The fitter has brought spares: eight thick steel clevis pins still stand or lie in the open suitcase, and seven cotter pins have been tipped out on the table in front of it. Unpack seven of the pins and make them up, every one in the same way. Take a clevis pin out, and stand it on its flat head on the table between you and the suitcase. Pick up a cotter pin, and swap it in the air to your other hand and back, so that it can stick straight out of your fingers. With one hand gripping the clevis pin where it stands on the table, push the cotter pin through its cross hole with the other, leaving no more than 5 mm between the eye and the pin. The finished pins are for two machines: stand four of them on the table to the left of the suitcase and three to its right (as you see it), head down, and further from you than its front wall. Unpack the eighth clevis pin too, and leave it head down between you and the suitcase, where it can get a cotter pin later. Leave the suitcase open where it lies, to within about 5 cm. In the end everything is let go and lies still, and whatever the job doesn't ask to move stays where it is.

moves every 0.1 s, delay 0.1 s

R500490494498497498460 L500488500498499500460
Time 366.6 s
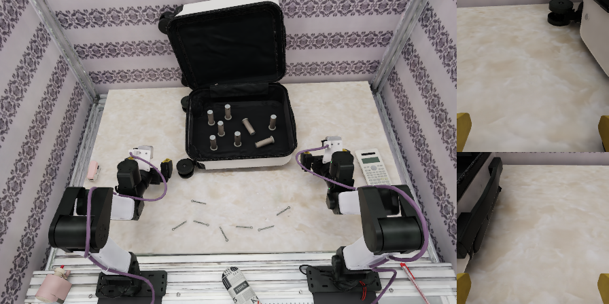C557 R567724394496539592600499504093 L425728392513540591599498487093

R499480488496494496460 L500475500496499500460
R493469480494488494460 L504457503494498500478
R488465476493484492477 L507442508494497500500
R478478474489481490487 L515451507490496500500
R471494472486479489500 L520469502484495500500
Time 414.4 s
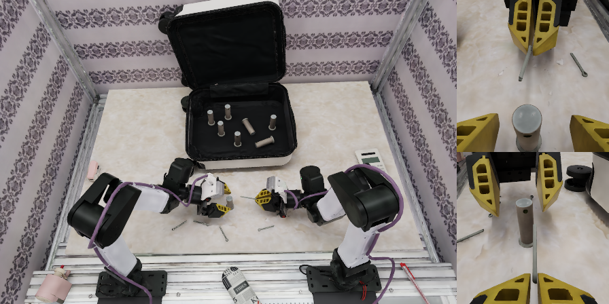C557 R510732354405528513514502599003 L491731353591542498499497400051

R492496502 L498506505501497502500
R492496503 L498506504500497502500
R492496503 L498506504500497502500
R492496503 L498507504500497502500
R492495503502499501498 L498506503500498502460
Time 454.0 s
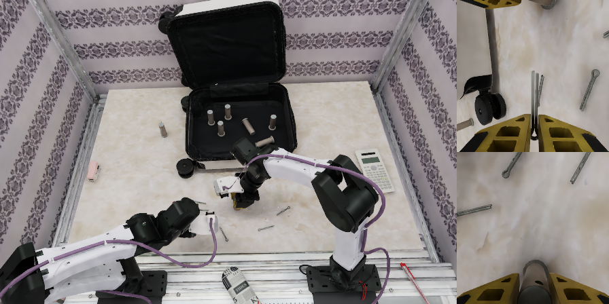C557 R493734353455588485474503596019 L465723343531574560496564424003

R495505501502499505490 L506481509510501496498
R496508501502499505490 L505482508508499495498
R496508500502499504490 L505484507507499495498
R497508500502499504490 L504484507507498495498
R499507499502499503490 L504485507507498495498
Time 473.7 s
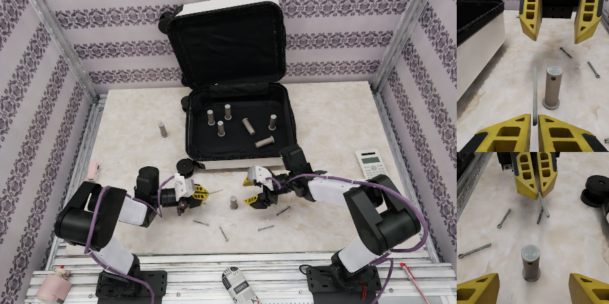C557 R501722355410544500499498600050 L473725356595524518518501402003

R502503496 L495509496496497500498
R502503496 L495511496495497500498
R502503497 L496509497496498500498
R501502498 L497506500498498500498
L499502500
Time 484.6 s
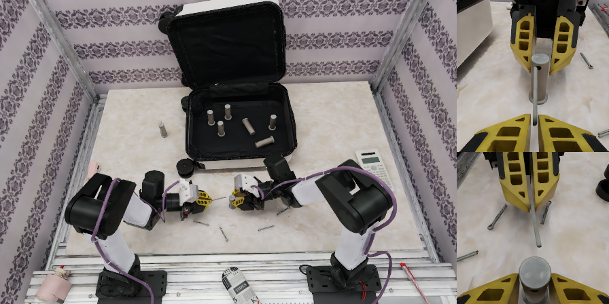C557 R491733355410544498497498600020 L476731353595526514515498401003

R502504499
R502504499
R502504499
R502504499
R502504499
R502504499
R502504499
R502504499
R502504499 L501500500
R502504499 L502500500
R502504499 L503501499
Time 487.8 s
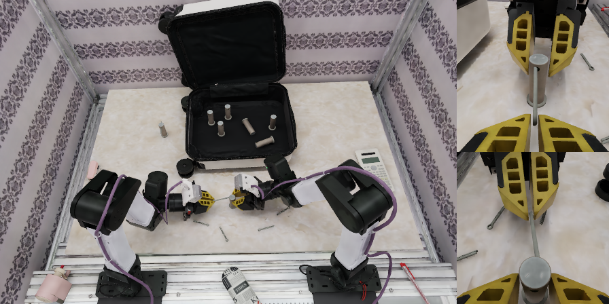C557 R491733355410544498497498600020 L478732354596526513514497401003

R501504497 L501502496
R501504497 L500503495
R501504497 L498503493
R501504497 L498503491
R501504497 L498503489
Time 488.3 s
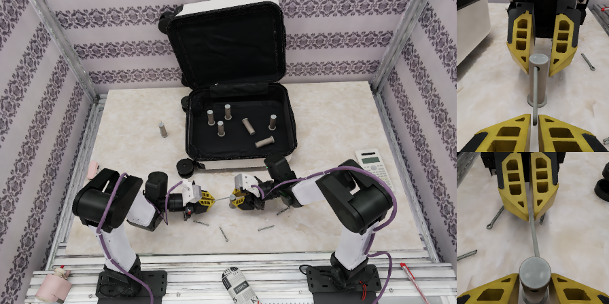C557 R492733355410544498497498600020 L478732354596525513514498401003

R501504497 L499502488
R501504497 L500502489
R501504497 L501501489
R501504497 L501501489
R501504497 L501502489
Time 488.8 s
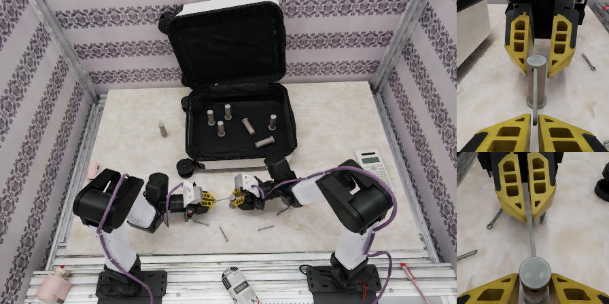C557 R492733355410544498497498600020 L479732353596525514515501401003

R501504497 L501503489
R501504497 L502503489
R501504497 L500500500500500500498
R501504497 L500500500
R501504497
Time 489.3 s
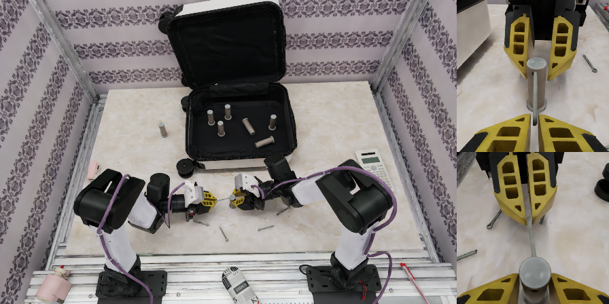C557 R492733355410544498497498600020 L479732353596525515515501401003

R501504497
R501504497
R501504497
R501504497
R501504497
R501504497
R501504497
R501504497
R501504497
R501504497 L500499502498505502498
R501504497 L500499505496509505498
R501504497 L500496507496512508498
R501504497 L499494507498511511498
R500504496 L498494505500508511498
R500504495 L498493505501507511498
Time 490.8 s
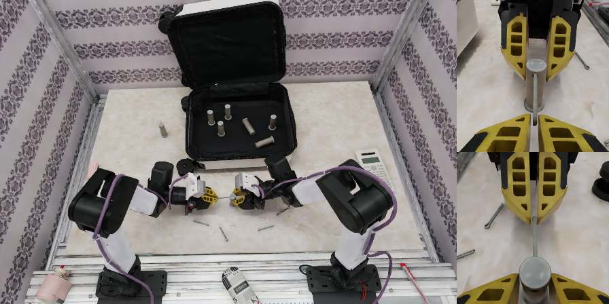C557 R492733356411545499498498600020 L480731355595531501503496400003

R500504494 L498492504502508511498
R500504494 L500492503502505509498
R500504494 L502493502503503506498
R500504494 L505494501504500504498
R500504494 L507494502504499503498
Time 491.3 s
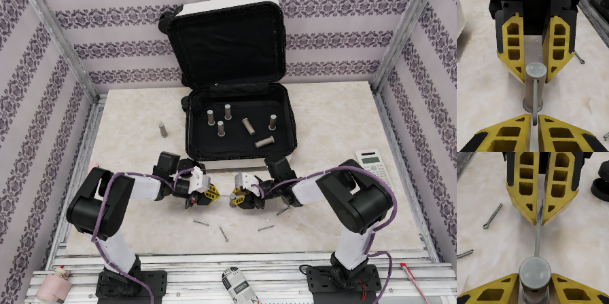C557 R492733356411545500499498600020 L482730356592538493495494400003

R500504494 L509493502503499503498
R500504494 L510494502502498502498
R500504494 L510494502502498502498
R500504494 L510494502502498501498
R500504494 L510494502
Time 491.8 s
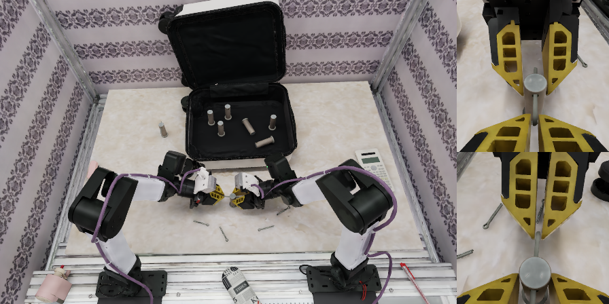C557 R492733356411545500499498600020 L486730356591540493493497400003

R500504494 L509494502
R500504494 L508495502
R500504494 L508495503
R500504494 L508496503
R500504494 L508496502
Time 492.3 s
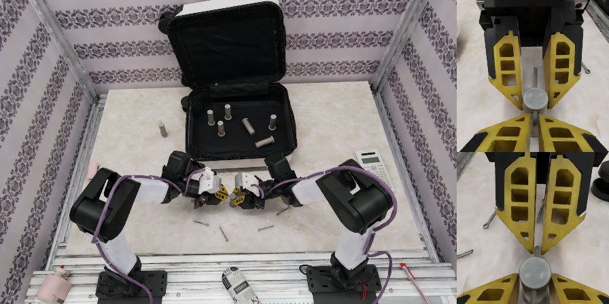C557 R492733356411545500499498600020 L489730356591541494494497400003

R500504494 L506496503
R500504494 L505495503
R500504494 L505495502
R500504494 L505495503
R500504494 L505495503
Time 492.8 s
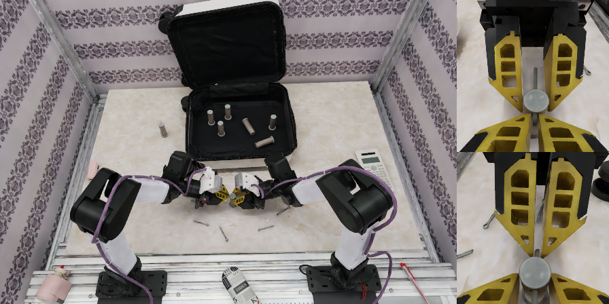C557 R492733356411545500499498600020 L489730356591541494495495400003

R500504494 L505495503
R500504494 L505495502
R500504494 L505495503
R501494494498499503490 L505495502503500499535
R503485494498499507490 L505495503503500499535
R503485494498499507490 L497496502502500500522
R503487493498499506490 L485499503
R502487492498498506490 L477494503499497502514
R502487492498498506490 L470488503498496502514
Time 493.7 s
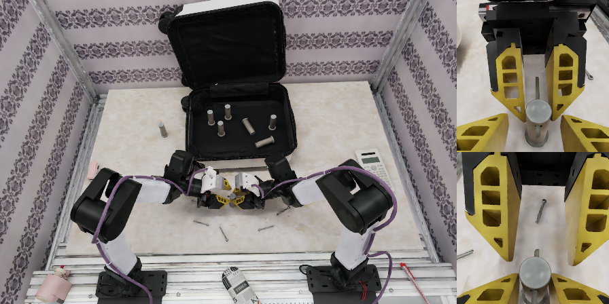C557 R492733356411545500499498600020 L490729357591540495495499400040

R502487492498498506490 L474472503497494502507
R502487492498498506490 L480459504497492502500
R501487493499498506490 L487462502497493502500
R499482495499498509490 L489464504494490504500
R497476497501498512490 L489469507491487506500
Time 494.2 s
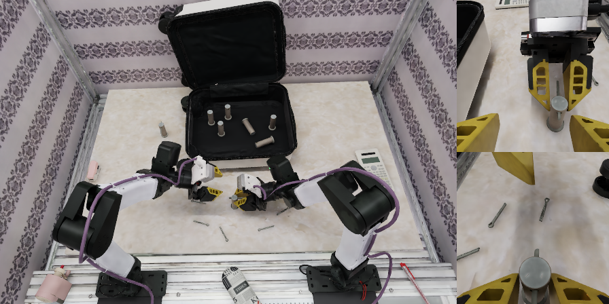C557 R493733355410544500500501600020 L485716361592540503503503400050

R496473499502497513490 L489471508490486507500
R497463501503498518490 L490474515491483507500
R498452504505498523490 L491479520490481508500
R504446508508500525490 L491491528489478508500
R508439513513502525490 L491498534490477508500
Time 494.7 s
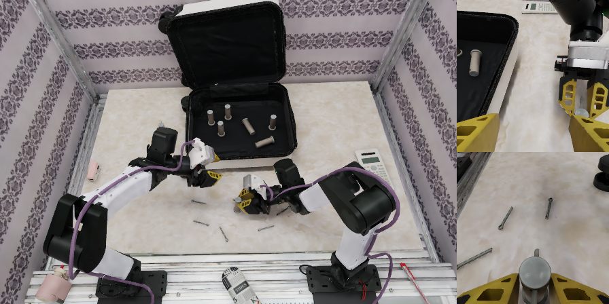C557 R497732352407537500505511599020 L484704369588544517519499402050

R516439518516504521490 L492505537490477508500
R522441519518505517490 L492512540489477509500
R526443519519506514490 L492515541489477509500
R528449518519507511490 L491514541490477509500
R529455516517507508490 L491512541491477509500
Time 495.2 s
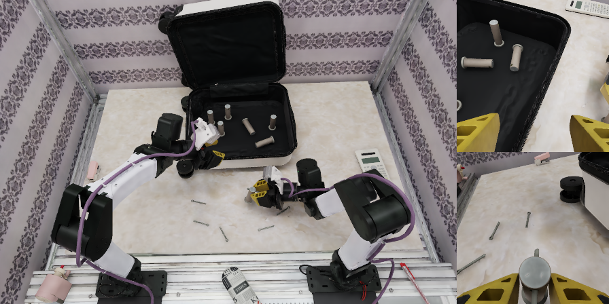C557 R508724358405526516520513597020 L484702385579551535543495410050

R530459515516507507490 L490512541492477509500
R531462514515507505490 L489513540492476509500
R532465513513507504490 L488514540491476509500
R532466513513506503490 L488515540491476509500
R532467512513506502490 L488515540491476509500
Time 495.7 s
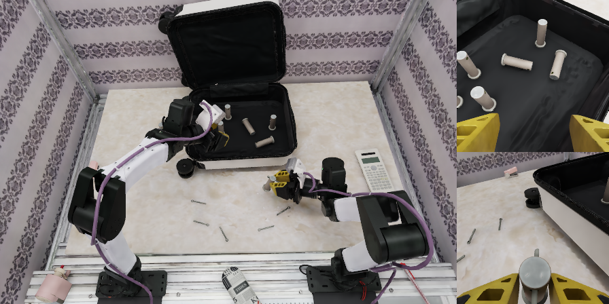C557 R524718364409523535538510592020 L485703402565558550564495423050

R533468512513507501490 L487518535492478509500
R534468512513507501490 L486521530492479508500
R532469512514506500490 L485522524492481508500
R532469513514506499490 L485522519492483508500
R533467514514506498490 L486520516493485507500
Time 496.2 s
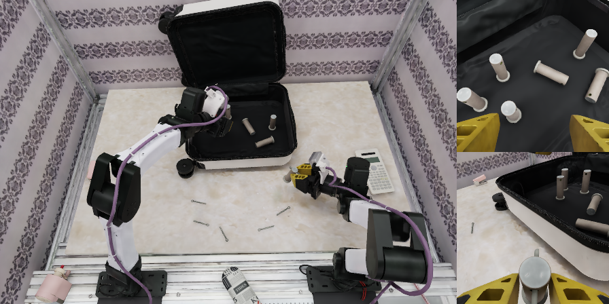C557 R540714369418523552556512582020 L485705416549563560580495440050

R532464515515506498490 L487519512494487507500
R534460518516506497490 L487518510495489506500
R536456521517506496490 L488518508495490506500
R535454521518505495490 L488517507495492505500
R534455525518507494490 L489516507495492505500
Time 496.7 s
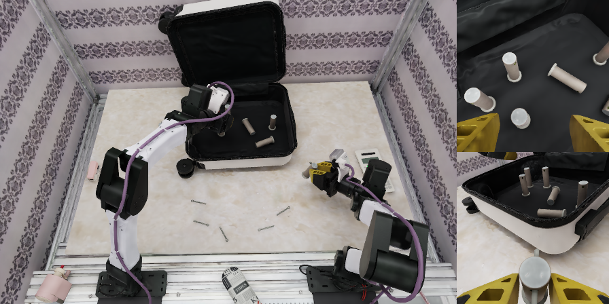C557 R556714372429525566570515570020 L484709421541566563586495448050

R532457528518508494490 L489516507495492506500
R526459527517506494490 L489515506496493506500
R522464540516508493490 L489514502496494505500
R518467551516511492490 L488513499496495505500
R515468554517512491490 L489512499496496504500
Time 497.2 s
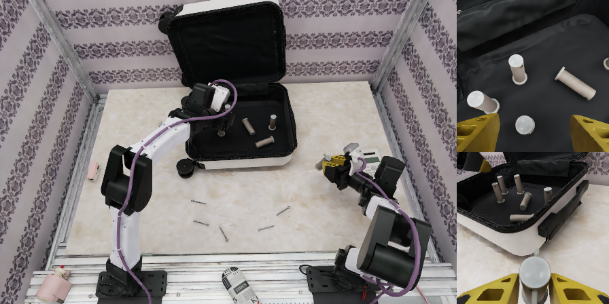C557 R565712378439525575579515560020 L484710424537567564588496453050

R512466559519513491490 L489512499496497504500
R512462563520514490490 L490512498496497504500
R513459565521515490490 L491511499497497504500
R513456565522516490490 L492508500498498503500
R513455566523516491490 L495504500
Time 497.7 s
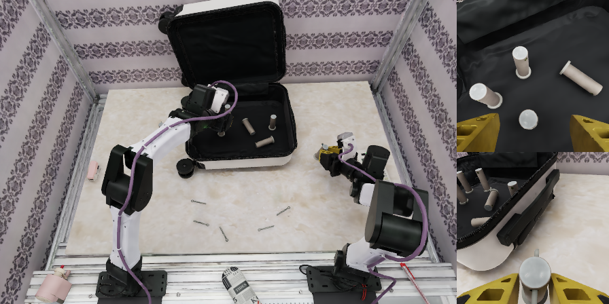C557 R567719392452533581588515546020 L483712424534570563589497455050

R512452554523512492490 L497501500
R512451555524512493490
R511449557524513493490
R508447552525510493490
R507446555525511493490
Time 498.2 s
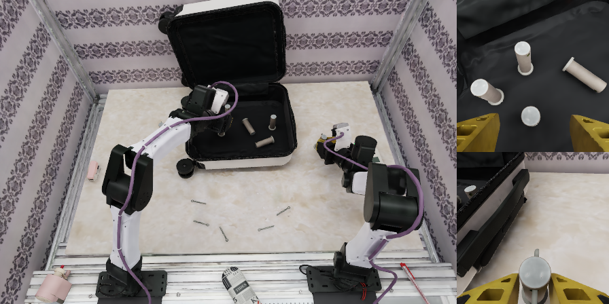C557 R569723405466537586594512533020 L482713423533571562589498455050

R508443545525509494490
R508444553525510494490
R506442544525508494490
R506443553525510494490
R505442545525508495490
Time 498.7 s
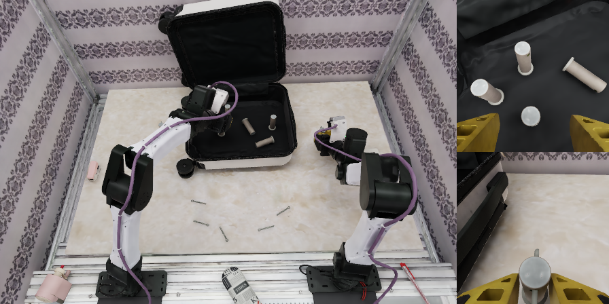C557 R570725413476539589597508523020 L482713423533571562589498455050

R506443553525510495490
R505442544525508495490
R505444551524510495490
R505446555523511495490
R504445549523509496490
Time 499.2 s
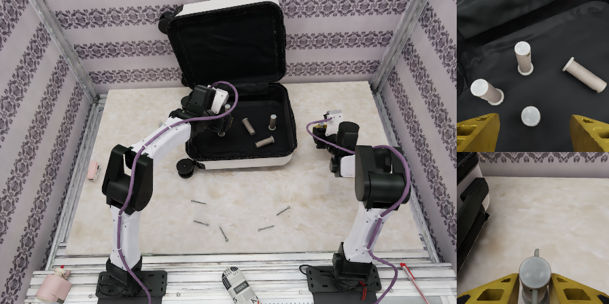C557 R571727422485539591599504515020 L482713423533571562589498455050

R504454544518509496490
R505464539513508496490
R504475538508507496490
R502482533504505496490
R501476528507503497490
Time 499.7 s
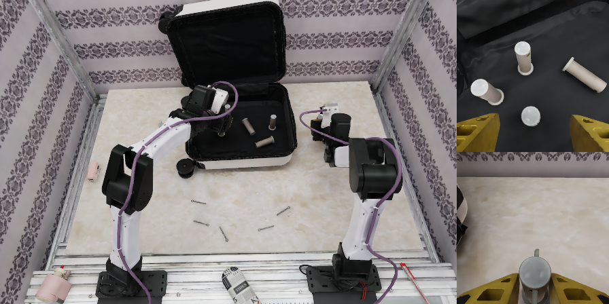C557 R572731430493544590600502507020 L482713423533571562589498455050

R500475526508502497490
R500478525508501497490
R500479524509501497490
R500484522508501497490
R500488520506501497490
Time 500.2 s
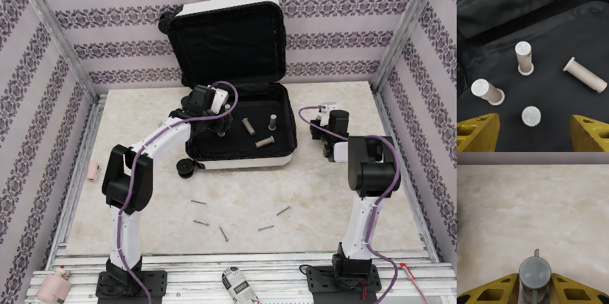C557 R572733432494549587600502506020 L482713423533571563589498455050

R500488519506501497490
R500491518506501497490
R499494516505501497490
R500495516505501497490
R500498515504501497490
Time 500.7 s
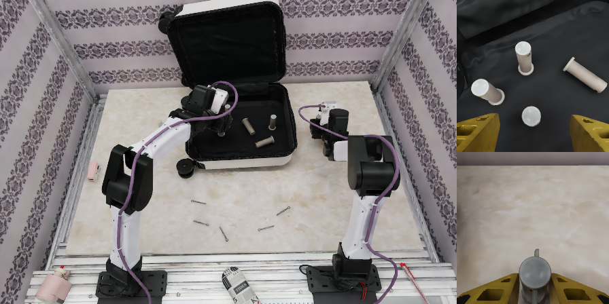C557 R573733433494549587600502506020 L482713423533571563589498455050

R499500513504501497490
R499503512503501497490
R499505511503501497490
R500505511502501497490
R499505511502501497490
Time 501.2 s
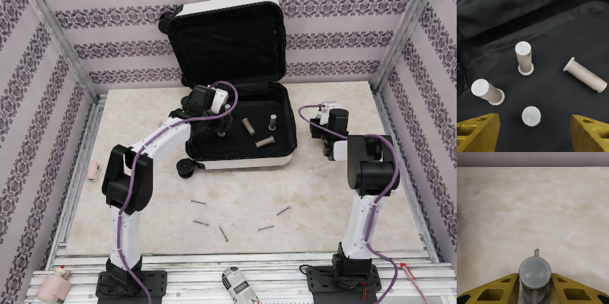C557 R573733433494549587600502506020 L482713423533571563589498455050

R499505510502501497490
R499505510502501497490
R500505510502501497490
R500505510502501497490
R499505507501501497490
R499505505500501497490
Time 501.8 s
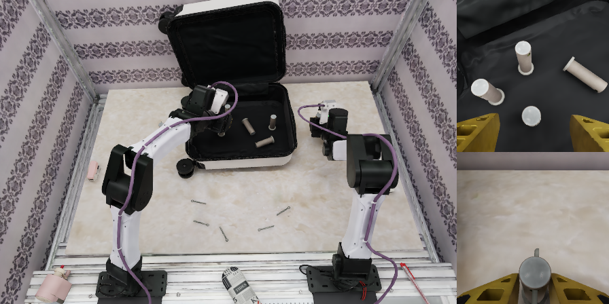C557 R573733435494547588600501506020 L482713423533571563589498455050

R500505505
R500505504
R500505502
R500505500
R500505500
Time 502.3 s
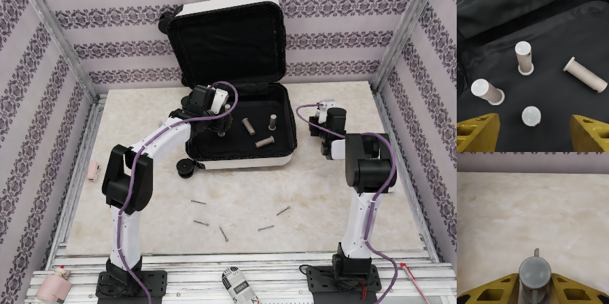C557 R572733436496546589600500505020 L482713423533571563589498455050

R500505499
R500505499
R500505498
R501505498
R501504496499500500532 L501505503
R501502494499500500532 L502511505
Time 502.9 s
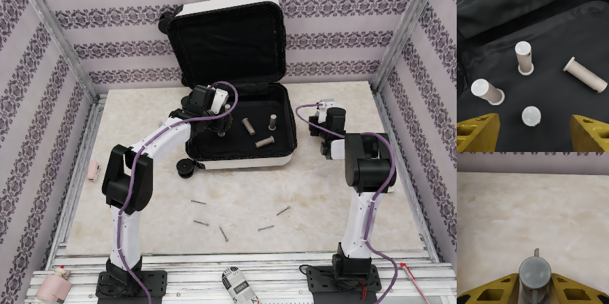C557 R572733436496546589600499505022 L482713423533571563589498455050

R501502494499500500525 L502518507
R501492496 L502526508
R501480495504500500500 L501532507
R501473492505500500500 L500535505497499501500
R502461486505500500500 L500531503497499501500
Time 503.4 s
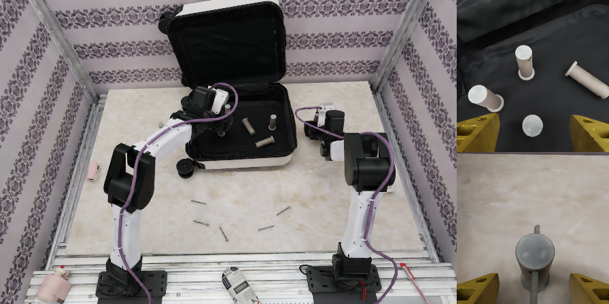C557 R572739434496552585600499505050 L483716425533569564589498455050

R502444483507500500500 L501526504
R502429482510498499480 L501522504
R501426481511495498480 L501522503
R499439476508490496489 L500523501
R495454470504485494500 L500524501
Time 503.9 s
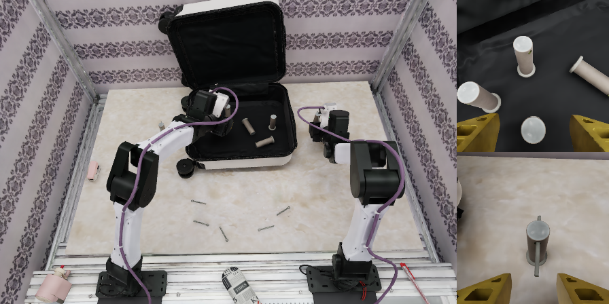C557 R572729426496553585600498507031 L483721426533569564589498455050

R493465466501480492500 L500524501
R491469464500476491500 L501524501
R488470463501473491500 L500521500
R486470462501472491500 L500519500
R485472461501471491500 L500517500
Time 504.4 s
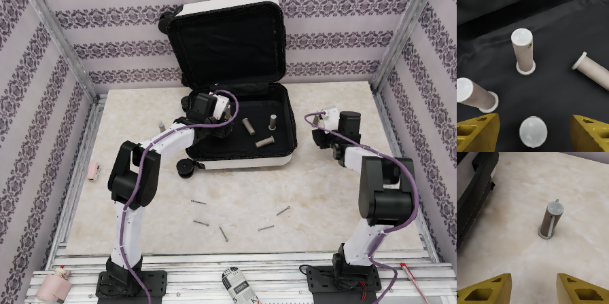C557 R571723414484560579595488528031 L483723426533569564589498455050

R484472460500471491500 L500516500
R484474459500471491500 L500516500497500501500
R484475458500471491500 L500517500497500501500
R485473459500471491500 L500515500497500501500
R485471460501471491500 L500508500
